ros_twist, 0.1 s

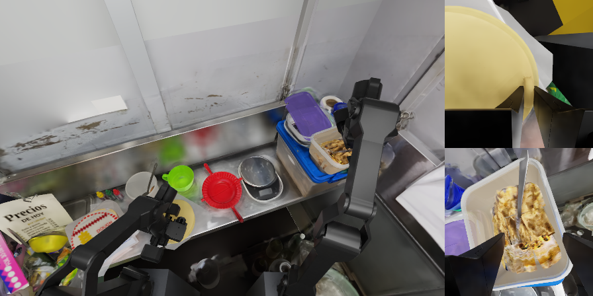R 357 -409 309, 31 -41 -86, -95 -11 -29, 60. L 166 179 29, -3 0 -100, -98 21 3, 7. Camera -44 -46 814, 62 4 -79, 3 -100 -3

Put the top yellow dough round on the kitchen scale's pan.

right_twist: {linear: {x: 0.000, y: 0.000, z: 0.000}, angular: {x: 0.00, y: 0.00, z: 0.00}}
right_gripper: {position: 0.060}
left_twist: {linear: {x: 0.025, y: -0.007, z: 0.089}, angular: {x: -0.04, y: -0.15, z: -0.14}}
left_gripper: {position: 0.000}
